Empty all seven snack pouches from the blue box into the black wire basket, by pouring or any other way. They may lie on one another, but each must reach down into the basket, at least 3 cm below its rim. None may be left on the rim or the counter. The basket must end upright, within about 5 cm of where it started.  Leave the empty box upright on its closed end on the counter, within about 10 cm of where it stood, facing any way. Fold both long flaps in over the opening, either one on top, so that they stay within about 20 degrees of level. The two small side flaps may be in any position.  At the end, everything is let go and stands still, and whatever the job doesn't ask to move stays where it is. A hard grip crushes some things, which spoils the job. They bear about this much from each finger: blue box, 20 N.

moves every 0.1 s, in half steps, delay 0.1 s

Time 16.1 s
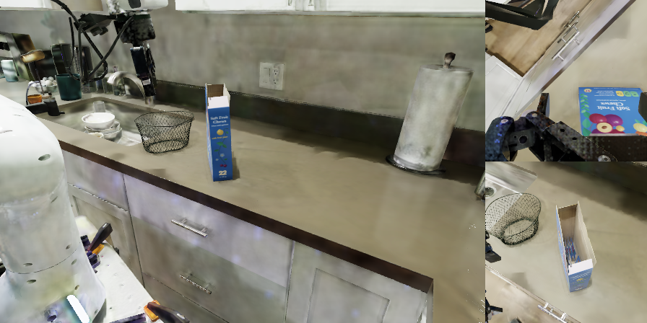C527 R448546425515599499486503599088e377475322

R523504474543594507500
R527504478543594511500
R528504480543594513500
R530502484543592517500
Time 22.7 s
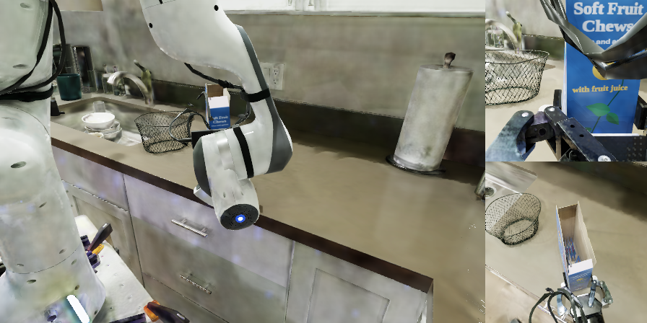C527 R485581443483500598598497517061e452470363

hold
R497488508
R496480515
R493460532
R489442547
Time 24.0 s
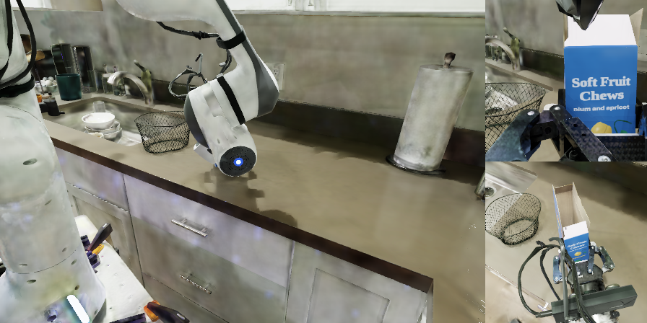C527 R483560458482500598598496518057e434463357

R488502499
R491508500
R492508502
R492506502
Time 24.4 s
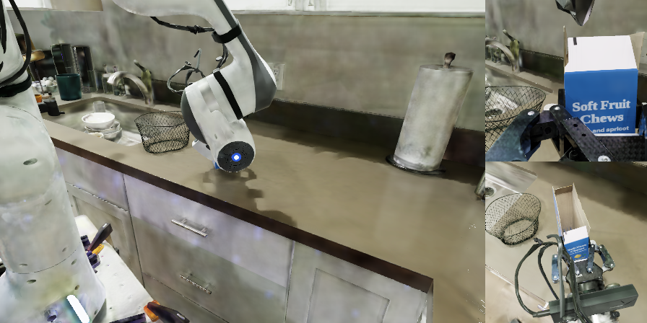C527 R483558458483500599598496517057e432463356

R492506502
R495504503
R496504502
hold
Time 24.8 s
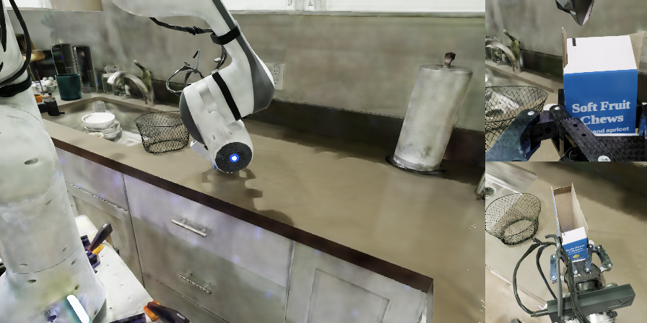C527 R482559459483500598598497517057e432463356

hold
hold
hold
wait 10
R503504492
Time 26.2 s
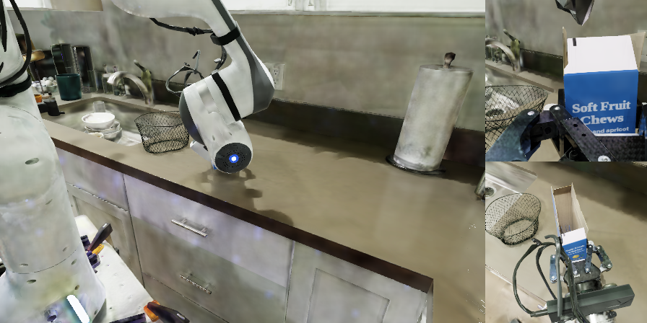C527 R482559458483500599598497517057e432463356

R504508485
R505516473
R504522465
R501522464
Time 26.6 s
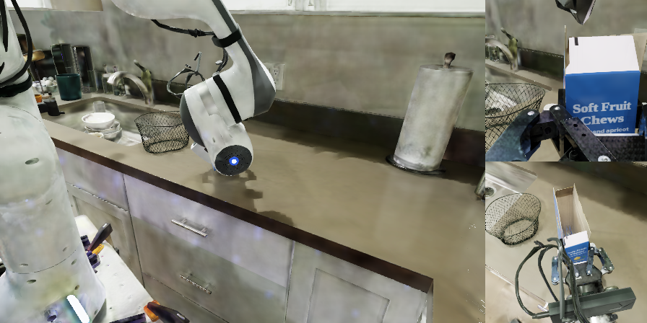C527 R483560457484500599599497516057e433463356

R497518466
R494512474500494500531
R493504481500494500531
R493510485502494499529
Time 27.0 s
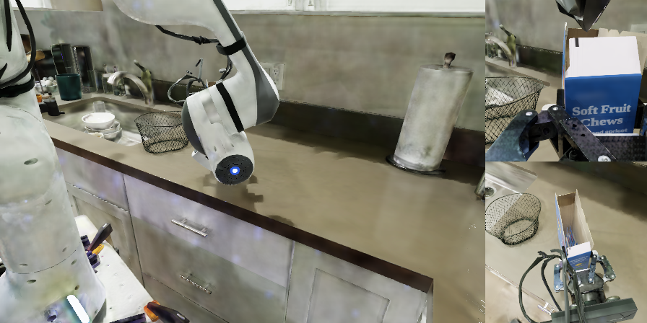C527 R484563454485501599599497515064e435463357

R498518486503494501518
R501540484503494501509
R505560482503494501500
R506572484503494501500
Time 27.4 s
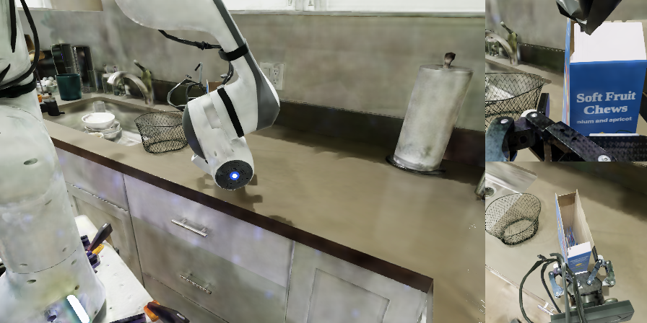C527 R484567453484501599599496516088e438464359

R508580488503494501500
R507568490503494501500
R506552493503494501500
R504528494503494501500
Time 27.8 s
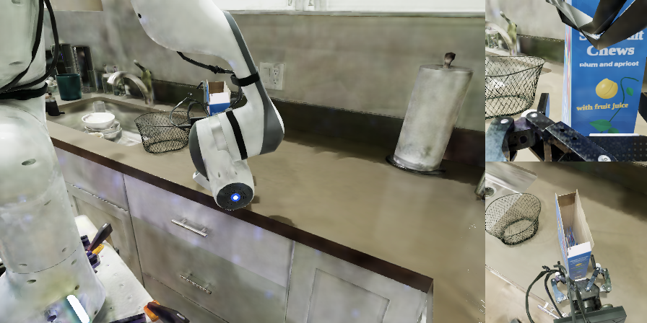C527 R484578452484501599599496516088e447469365

R504508494503494501500
R504494494503494501500
R501488493504494500500
R500488491504494500500
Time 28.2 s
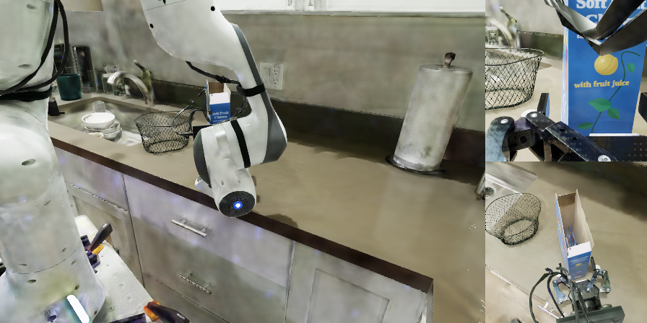C527 R485582452484502599599496516088e451471367

R498490490503494501500
R500492491
R500496496
hold
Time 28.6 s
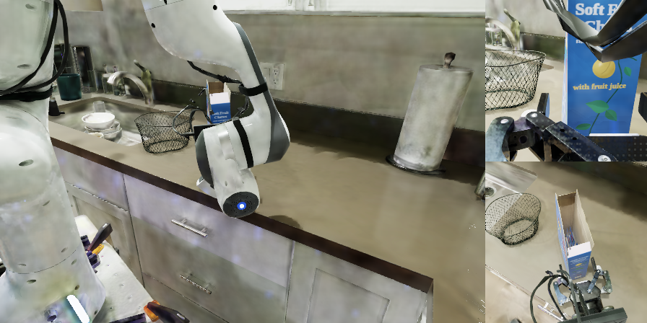C527 R485581451482501598598496518088e451471367

R497498504
R497500504
R497500504
hold
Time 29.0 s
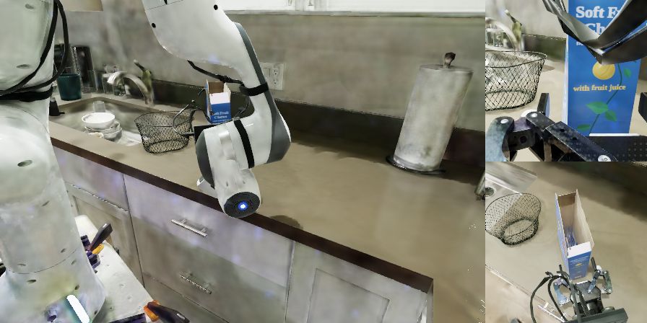C527 R485580451481500598598496519088e451471366

hold
hold
hold
hold
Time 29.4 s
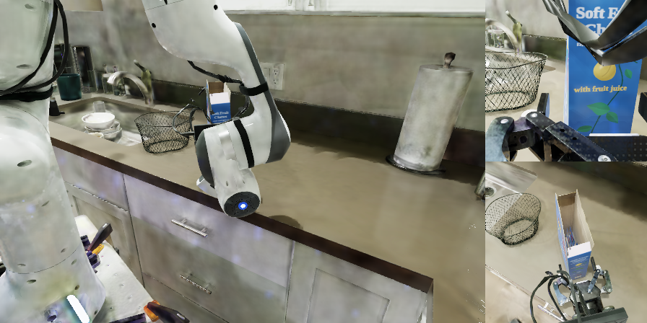C527 R485580451481500598598496519088e451471366

hold
hold
R501502502500502500469
R501502502500502500469
R499502507500502500472
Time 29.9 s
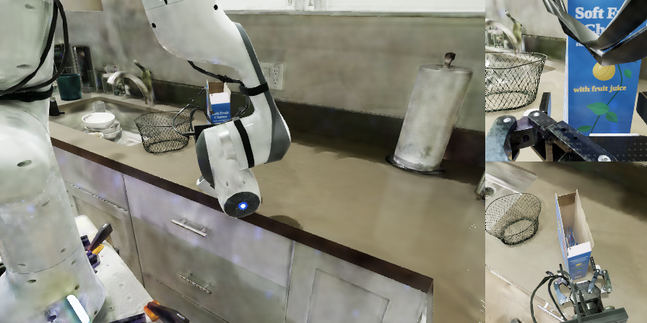C527 R485580451481500598598497519080e451471366

R501500511500502500482
R501500511500502500492
R503500507
R502492514
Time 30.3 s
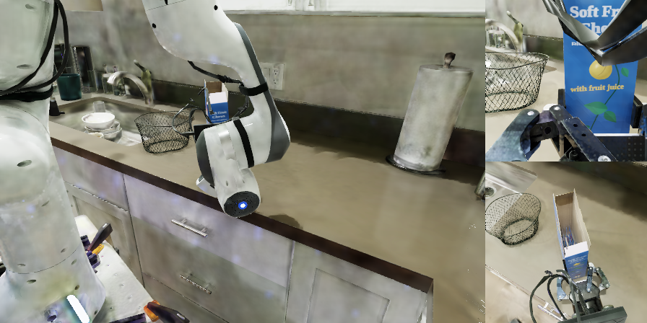C527 R484580452481500598598497519057e451471367

R502482519
R498462538
R496444553
R491426561
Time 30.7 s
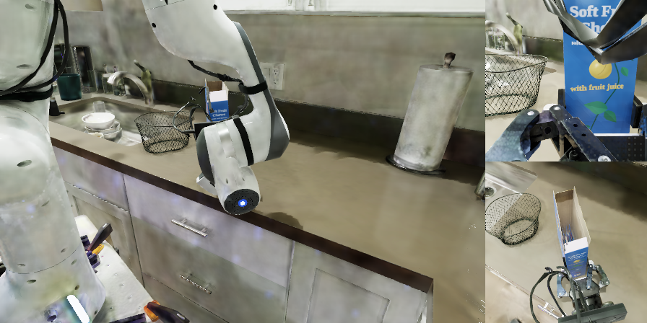C527 R484579454481500598598497519057e450471367

R487414566
R487406561
R488402554
R489412538
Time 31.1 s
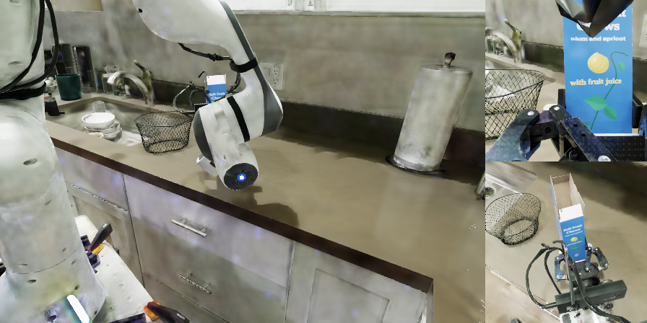C527 R483570464480500598598497520057e444468365

R492422526
R494446511
R497464504
R496476502
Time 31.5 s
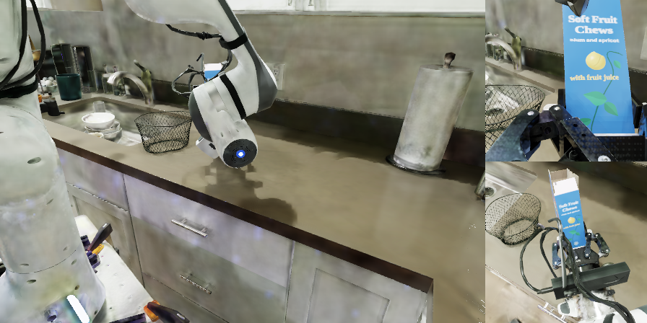C527 R482562468480501598598497520057e437465362

R496484500
R496484500
R496484500
R493484499
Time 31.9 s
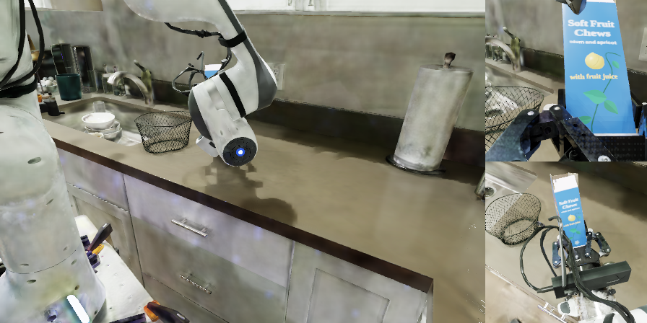C527 R483561468481501598598497519057e436464361

R495486498
R496490497
R500494496
R503500496
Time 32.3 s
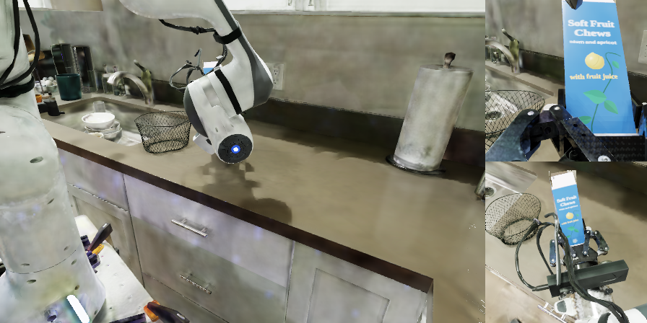C527 R481559468482500598598497518057e434464360

R504502498
R503504501
R501504502
R501504502
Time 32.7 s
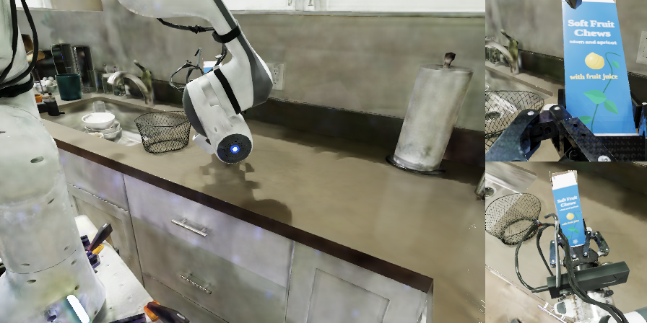C527 R482559468482500598598497518057e434463360

R501504502
R501504502
R501504502
R501504502
R501504502
R500500500502504490500
R499494498504510480500
R495492494511522457500
R485490487515530438500
R475492481519534423500
R469492477521532417500
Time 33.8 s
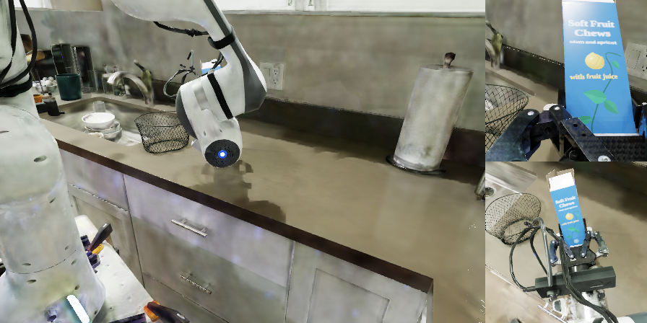C527 R483559468492497600597478507057e433463360

R467494476523526412500
R468496478524520409500
R470502483520514407500
R473510489517508404500
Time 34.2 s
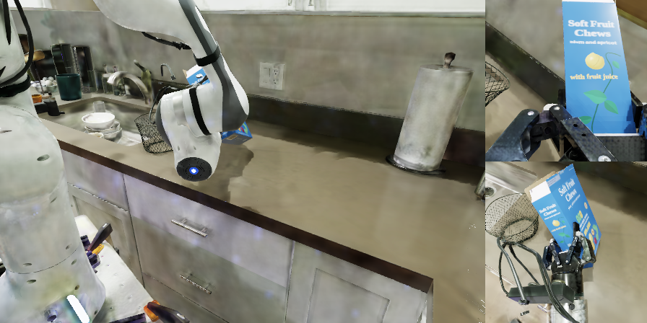C527 R478559465501488599579440491057e432463360

R474514492511500405500
R473514495504494405500
R476508496501490418500
R481500498498488430500
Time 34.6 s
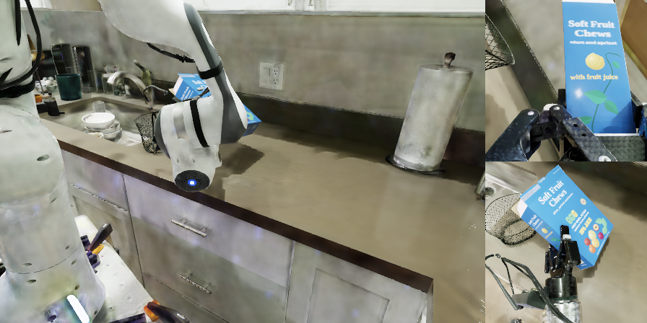C527 R473562464496485599546412488057e436465363

R489498496500490452500
R494498496499494470500
R497498495500496480500
R497498495500496485500
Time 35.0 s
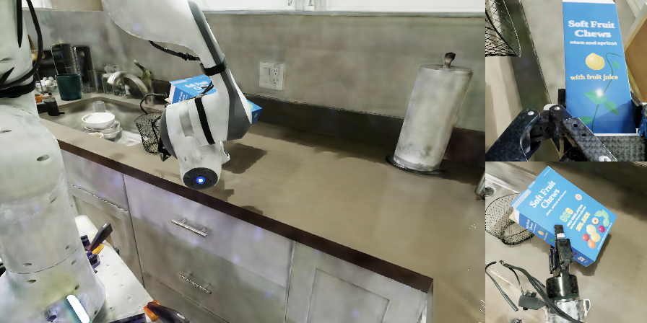C527 R472562465491487599527404490057e436465363

R497498495499496487500
R497498495499496489500
R500498496498496492500
R501496497
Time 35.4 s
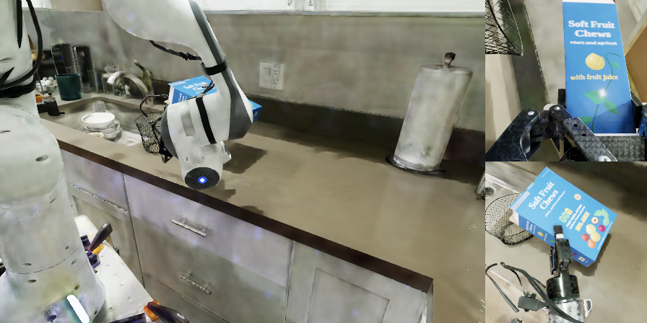C527 R472563464489487599523403490057e436465363

R498496501
R496496502
R495496503
R494498501
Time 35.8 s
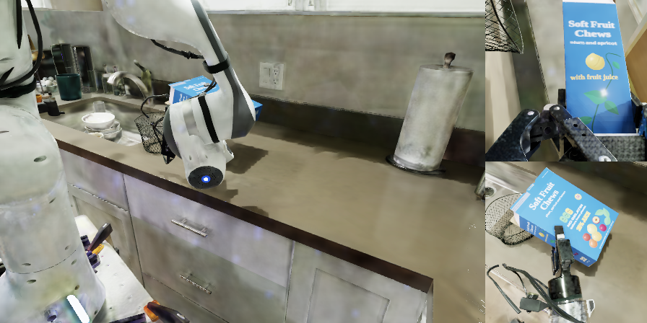C527 R472562464488488599522403491057e436465362

hold
hold
hold
hold
